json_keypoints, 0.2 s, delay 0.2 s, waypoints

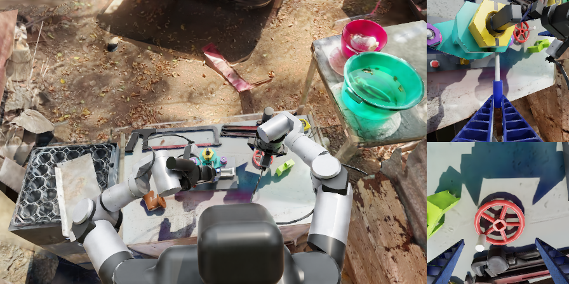R 505 -227 69, 0 0 -100, 36 93 0, 103. L 351 16 233, 25 -48 -84, -2 -87 49, 13. Camera 18 17 1204, 44 -1 -90, -6 -100 -2
{"right": {"points": [505.2, -226.9, 188.7, 483.2, -284.6, 68.9, 527.5, -170.0, 68.6]}, "left": {"points": [321.4, 74.0, 333.3, 351.0, 1.7, 240.7, 351.6, 30.5, 224.4]}}

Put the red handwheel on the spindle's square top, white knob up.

{"right": {"points": [505.0, -226.7, 189.8, 483.7, -284.8, 69.9, 527.1, -169.3, 69.7]}, "left": {"points": [331.9, 73.5, 333.2, 361.9, 6.9, 237.5, 362.2, 24.3, 227.5]}}
